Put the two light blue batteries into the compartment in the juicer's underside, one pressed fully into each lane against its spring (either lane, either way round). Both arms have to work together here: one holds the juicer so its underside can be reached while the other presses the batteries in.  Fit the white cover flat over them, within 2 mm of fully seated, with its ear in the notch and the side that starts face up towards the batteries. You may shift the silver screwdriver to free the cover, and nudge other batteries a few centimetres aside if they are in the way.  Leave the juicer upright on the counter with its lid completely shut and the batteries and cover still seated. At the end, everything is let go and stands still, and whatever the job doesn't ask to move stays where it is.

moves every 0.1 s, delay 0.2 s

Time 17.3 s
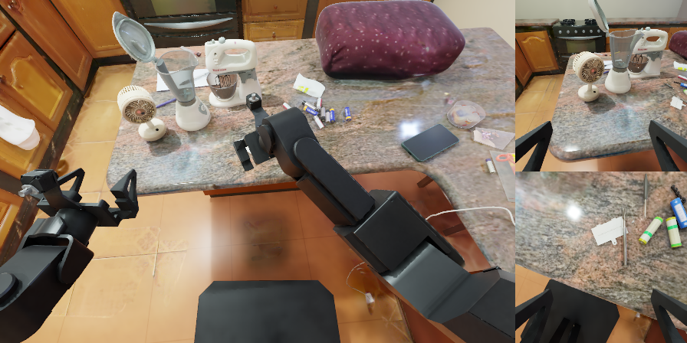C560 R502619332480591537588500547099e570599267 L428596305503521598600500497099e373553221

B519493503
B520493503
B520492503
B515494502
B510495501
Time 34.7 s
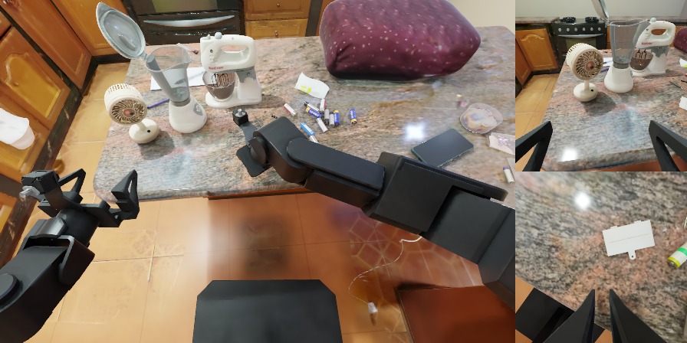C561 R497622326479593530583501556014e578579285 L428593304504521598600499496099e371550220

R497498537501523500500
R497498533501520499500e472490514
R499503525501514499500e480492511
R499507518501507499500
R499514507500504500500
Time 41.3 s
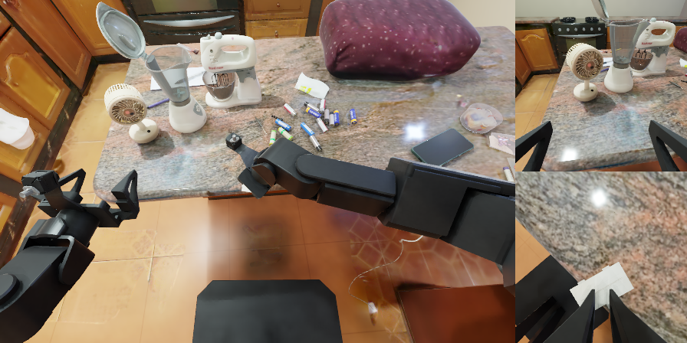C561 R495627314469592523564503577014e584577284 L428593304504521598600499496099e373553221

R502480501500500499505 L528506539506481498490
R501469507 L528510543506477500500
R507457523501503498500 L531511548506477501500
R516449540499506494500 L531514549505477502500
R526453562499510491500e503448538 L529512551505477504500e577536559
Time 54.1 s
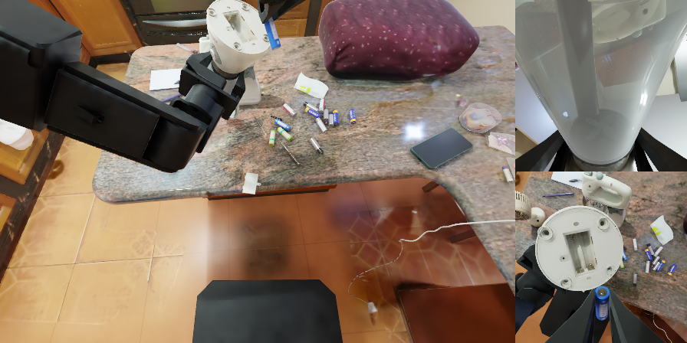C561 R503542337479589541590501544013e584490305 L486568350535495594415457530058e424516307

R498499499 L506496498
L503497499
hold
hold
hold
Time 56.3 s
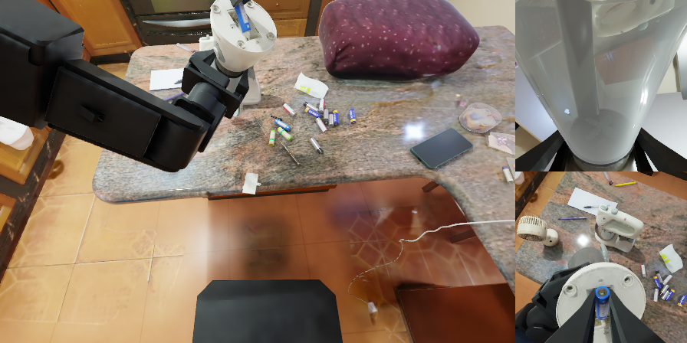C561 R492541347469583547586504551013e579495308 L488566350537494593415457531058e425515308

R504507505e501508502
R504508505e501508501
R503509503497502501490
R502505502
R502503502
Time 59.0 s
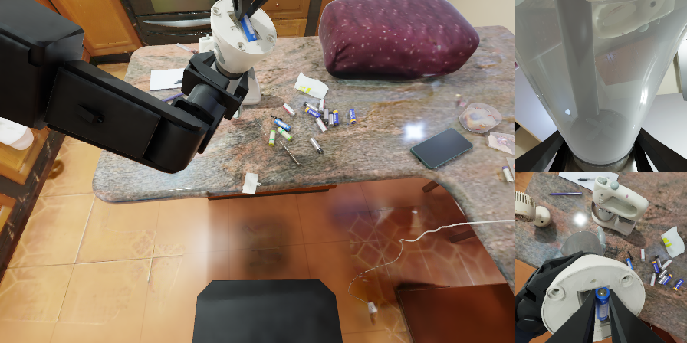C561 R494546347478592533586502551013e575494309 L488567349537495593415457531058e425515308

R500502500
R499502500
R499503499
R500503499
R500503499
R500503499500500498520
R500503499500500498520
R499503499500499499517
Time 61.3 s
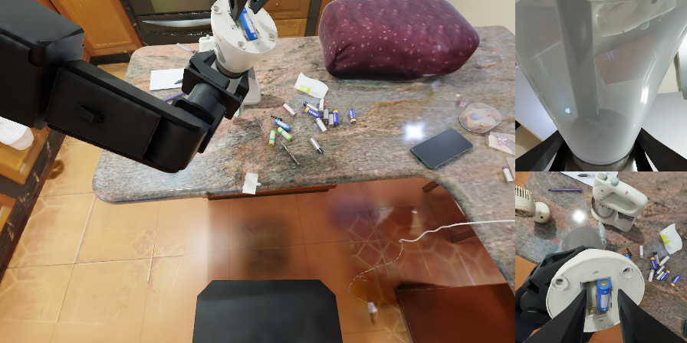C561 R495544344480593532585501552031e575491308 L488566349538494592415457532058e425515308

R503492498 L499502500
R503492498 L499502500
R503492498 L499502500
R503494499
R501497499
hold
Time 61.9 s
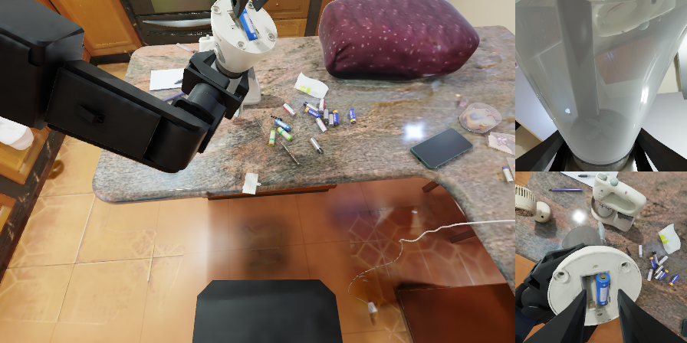C561 R496543344479592532585501552031e577490307 L488566349537494593415457531058e425515308

hold
hold
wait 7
R500501500500500500469
R500501500500500500469
R500501500500500500483
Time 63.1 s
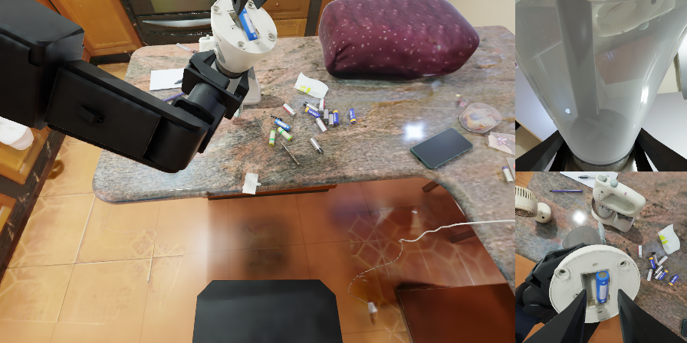C561 R496542344479592533585501552024e577490307 L488566349537494593415457531058e425515308

R500500500
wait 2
R500505500
R499509500
R498513500
R497515500
R496519500
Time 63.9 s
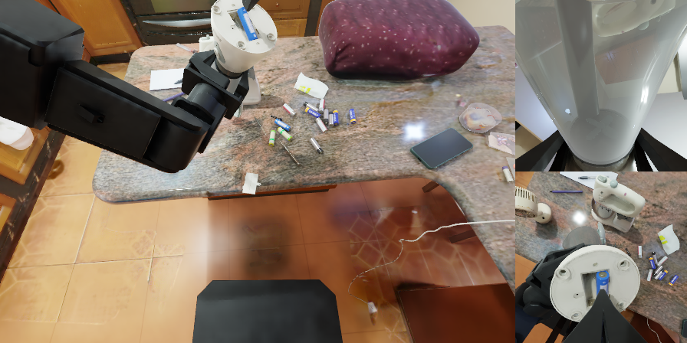C561 R496542344479592533585501552000e577490307 L488566349537494593415457531058e425515308

R495522500
R495522501
R494522501
R495519501
R497516501
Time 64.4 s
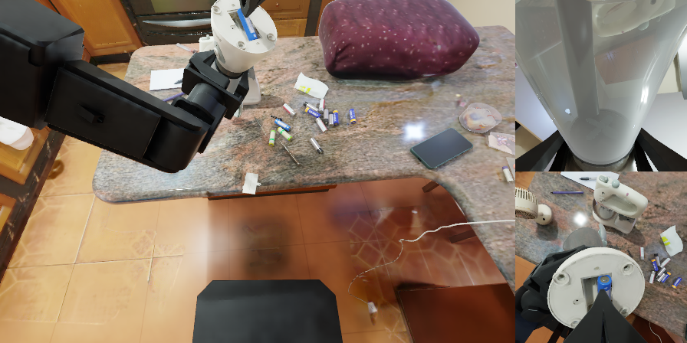C561 R495544344478591534585502552000e577492308 L488566349537494593415457531058e425515308

R499514502
R499514502
R499514502
R500512502
R501507503
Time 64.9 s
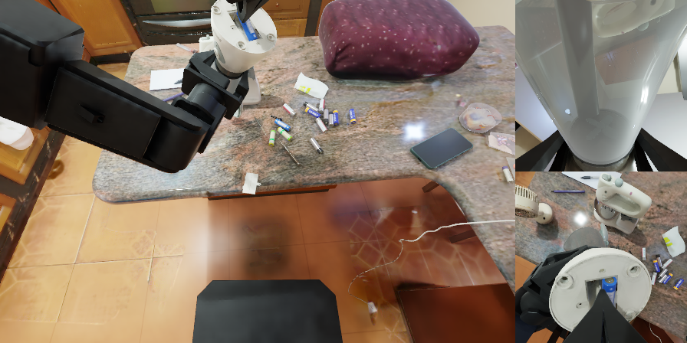C561 R493546344478592533585501553000e576493308 L488566349537494593415457531058e425516308

R502504503
R502503503
R502503503
R501502501
R499501500
R498501498
R496500497
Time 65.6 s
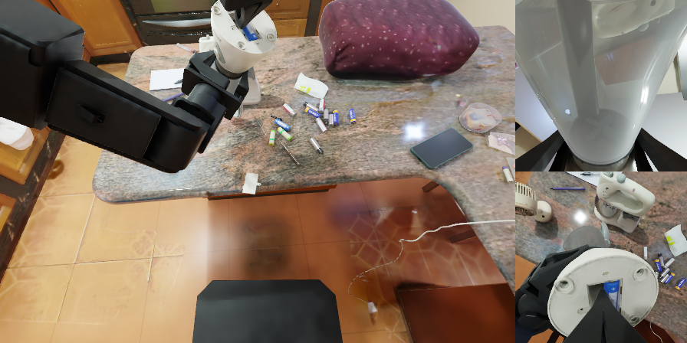C561 R493548344478592532585501553000e575494309 L488567349537495593415457531058e425516308

R497495495
R499490494
R500484492
R501479491
R502476493
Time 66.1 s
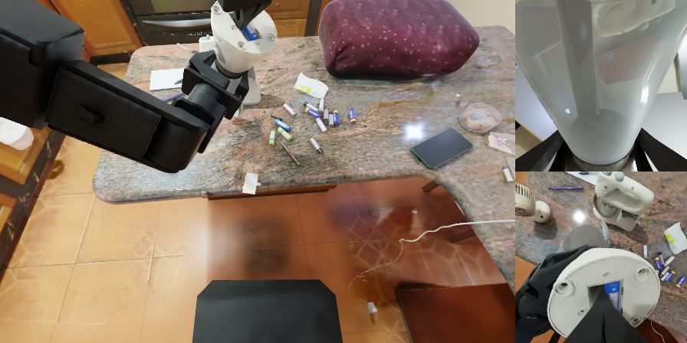C561 R493548343480593532586501551000e574494309 L488566349537494593415457531058e425516308

R503476496502498501500
R507481500
R507484503502498502500
R505486502
R502487500
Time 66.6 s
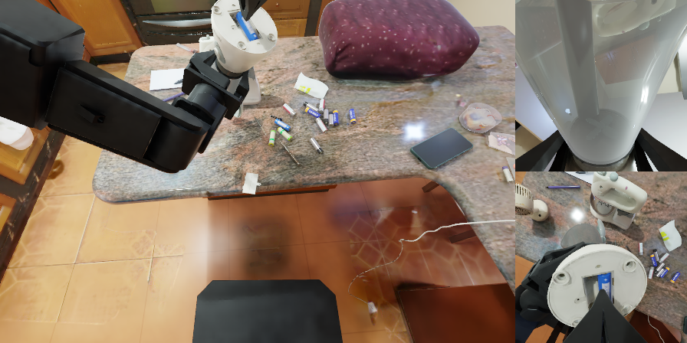C561 R495545343481593532586500551000e575491308 L488566349537494593415457531058e425516308

R499487498
R499488498
R499490498
R500495498
R499499497
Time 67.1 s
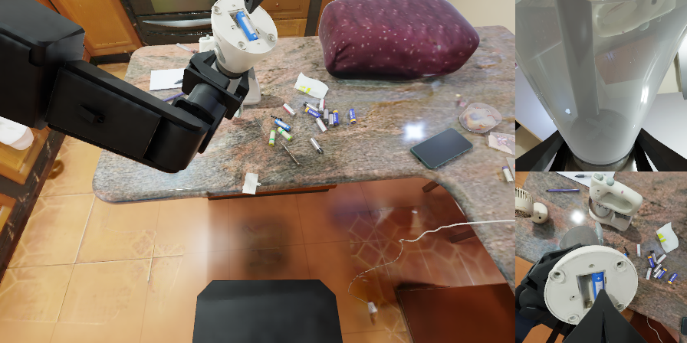C561 R496543344480592533586500551000e577490307 L488566349537494593415457531058e425516308

R499499497
R499500498
hold
hold
hold
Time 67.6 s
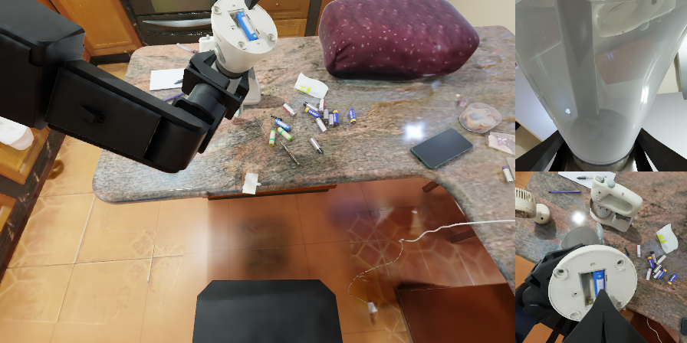C561 R496541344479592533586501551000e577490307 L488566349537494593415457531058e425516308

R499504500
R499508501
R499511501
R498515501
R498517501
R496519500
R496520501
R496520502
R495521502
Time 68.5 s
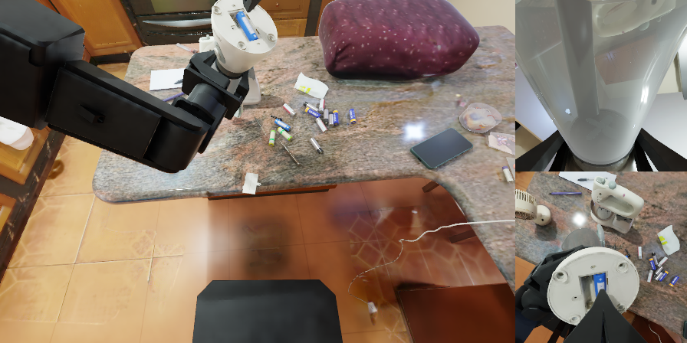C561 R496543344478592534586501551000e577491307 L488566349537494593415457531058e425516308

R494521502
R496518502
R498514503
R499513504
R499512504
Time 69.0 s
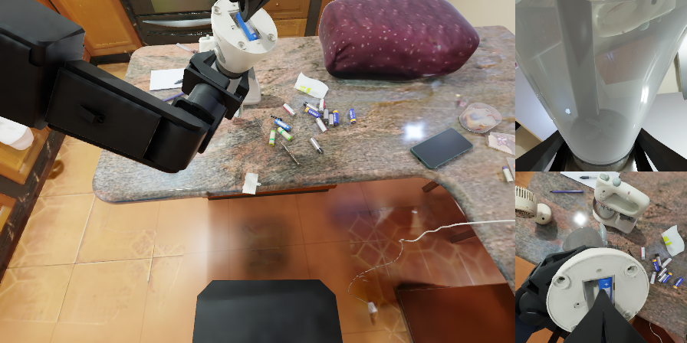C561 R494546344478592533585501552000e576493308 L488566349537494593415457531058e425516308

R499512504
R499510502
R500507502
R501506501
R501505501
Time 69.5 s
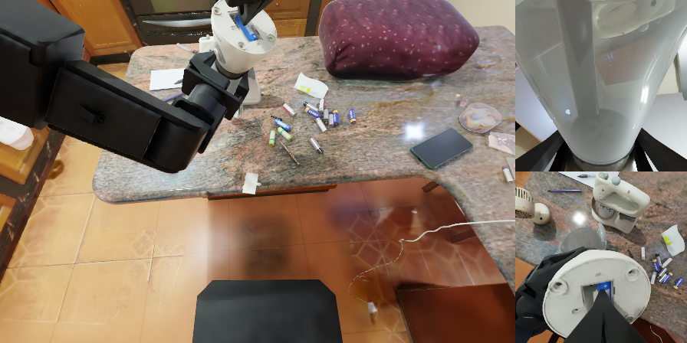C561 R494547345479592533586501552000e575494308 L488567349537495593415457531058e425516308

R501504501
R501504501
R501504501
R506491498
R511479496
R518470499
R524464504
R536474516
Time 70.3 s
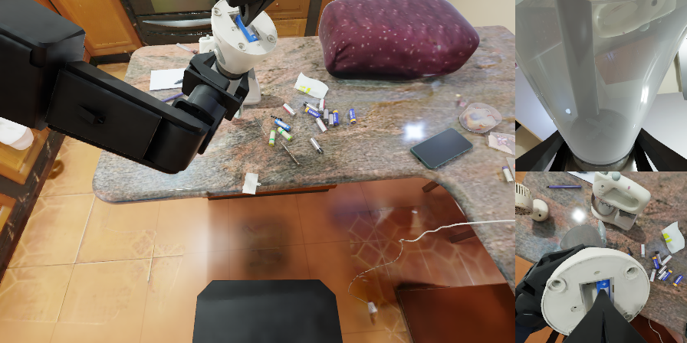C561 R495547344480593531586501552000e577493308 L488567349538494593415457532058e425516308

R543486526502498501500
R548513524499496499500
R548535519497494497500
R540557506494492497500
R534563502495493497500
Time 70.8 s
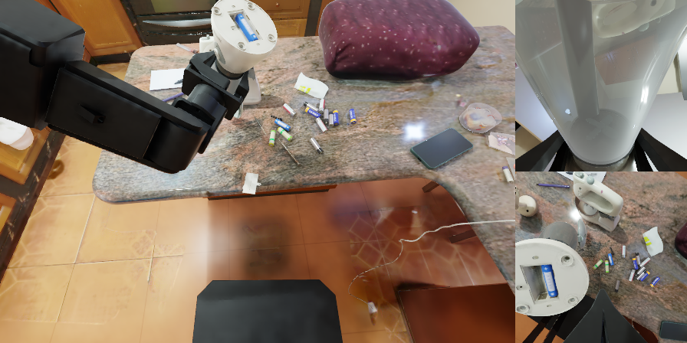C561 R510542352479592532582499558000e589491303 L488567349537495593415457531058e425516308

R525561500496494497500
R519560499497496498500
R516562498498496498500e507540501
R518563496497496498500e507542499
R515563496496499500500
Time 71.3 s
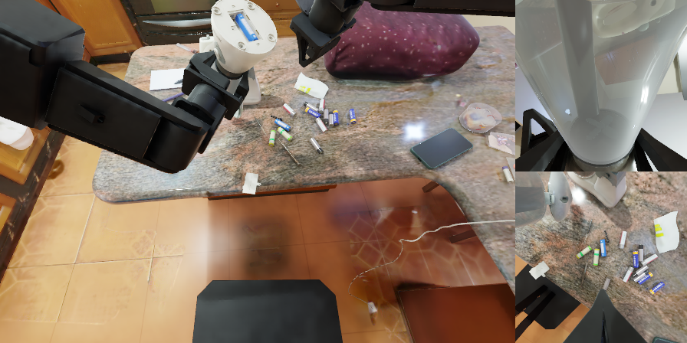C561 R523576352481596522570498571000e596508303 L488567349537495593415457531058e425516308

R513558500499499499500
R510551500499499499500
R508547498498499499500
R502533500
R500524502e495520499
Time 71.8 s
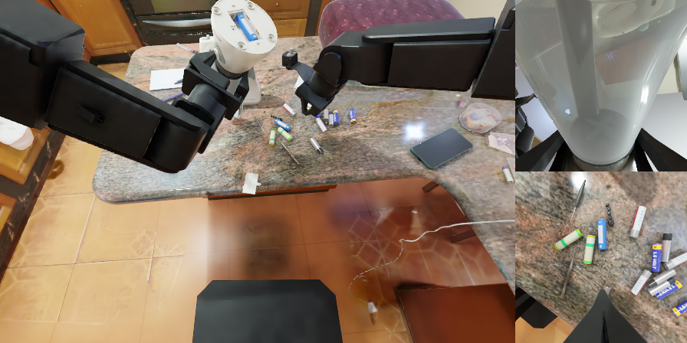C561 R529607350481597517566500575000e596525304 L488567349537495593415457531058e425516308

R500518503e497517499
R498516503
R497505505
R497497505
R497494504
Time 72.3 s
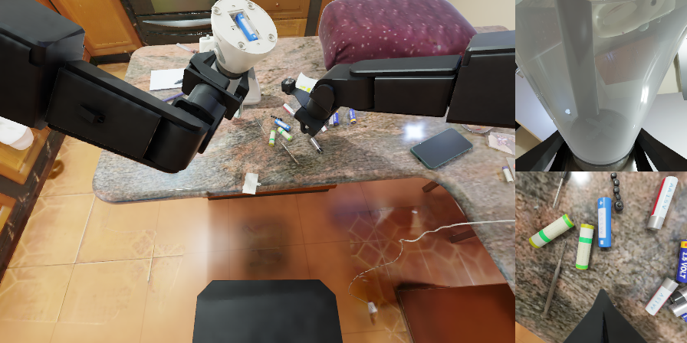C561 R530621349483597515566500575000e594534303 L488567349537495593415457531058e425516308

R497494504
R497494504
R497494504
R497494504
R498495503
R498496502
R499498501
hold
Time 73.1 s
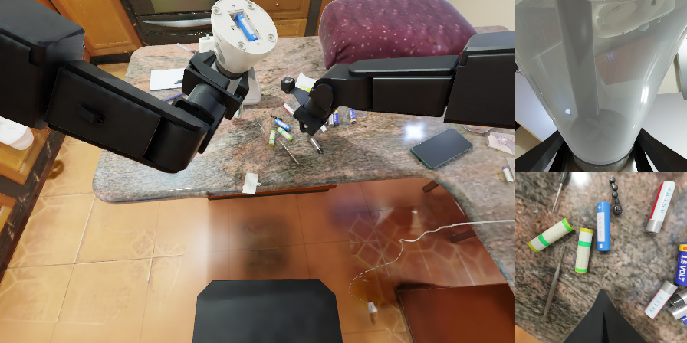C561 R529620349482597516566500575000e593534304 L488567349537494593415457531058e425516308

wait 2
R495502507499499499523
R490505514499498499523
R492509515500500499518
R500511510
R506514503
R506516501
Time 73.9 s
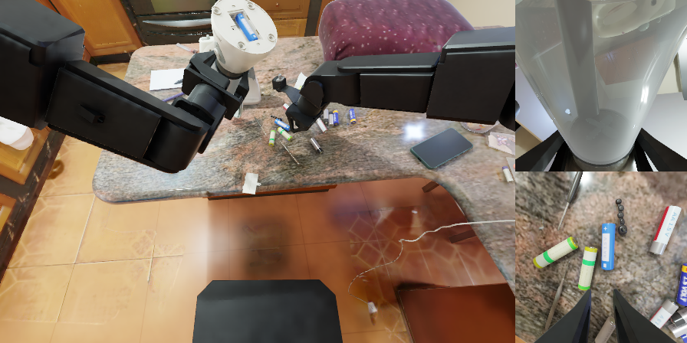C561 R525621353482597515563500577022e588535306 L488567349537494593415457531058e425516308

R499515500
R494513502
R492509505
R493508506
R495508506
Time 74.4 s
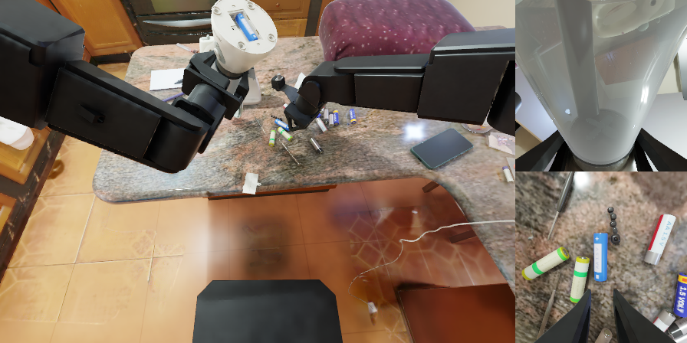C561 R524623356482597516564500577022e585536306 L488567349537494593415457531058e425516308

R494508507
R497508503
R500509500
R503510498
R503511497
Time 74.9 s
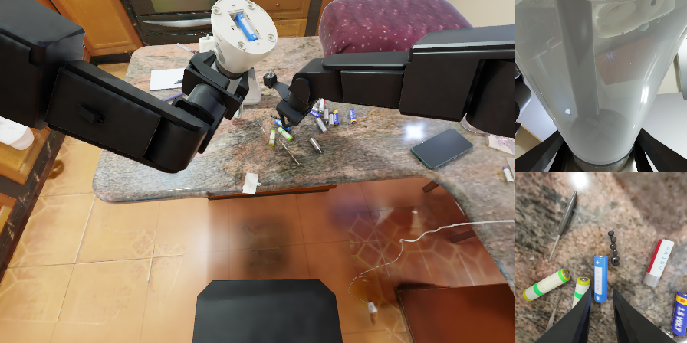C561 R520624359482597516564499577022e580537308 L488567349537494593415457531058e425516308

R502510496
R501509495
R501508496
R501508496
R500507497
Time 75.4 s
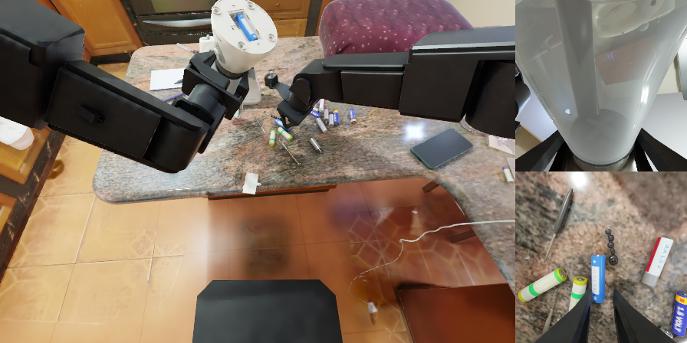C561 R521624359483597516564499577022e580537308 L488567349537494593415457531058e425516308

R501505498
R501503499
R501502499
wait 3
R501503499
R502504498
R502504499
R502502500
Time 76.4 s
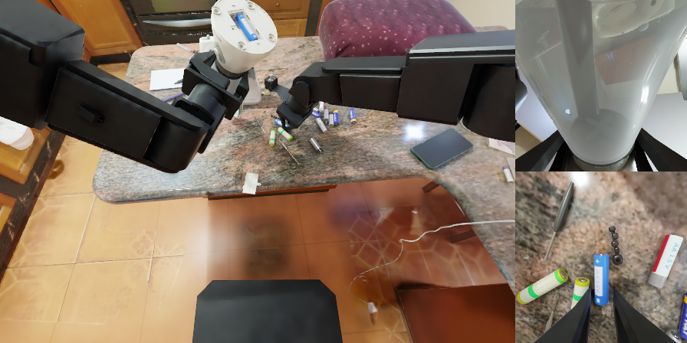C561 R520626358482597515565500576022e579538308 L488567349537494593415457531058e425516308

R502501500
R503501500
R502501500
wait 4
R500501500500500500478
R500501500500500500478
R500501500500500500488
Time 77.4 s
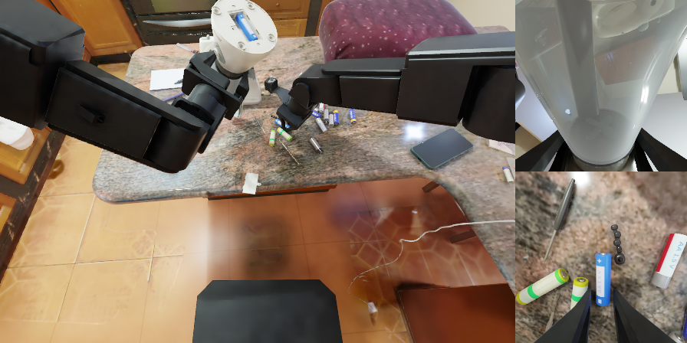C561 R520627358482597515565500576017e580538308 L488567349537494593415457531058e425516308

R500501500500500500488
R500501500500500500488
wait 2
R500492500
R500483500
R499475500
R499468504501500502490
R499456506499501504490
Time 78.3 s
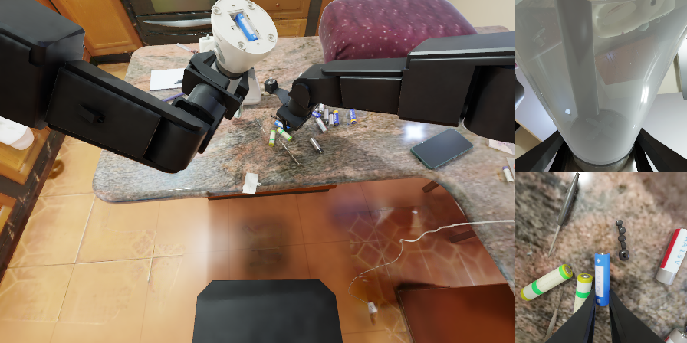C561 R521626356483598513564501576013e581538308 L488567349537494593415457531058e425516308

R499449505498503506490
R500434506497504507490
R500425503495504508490
R499418505497504509490e527474492
R499417503496504510490e525475491
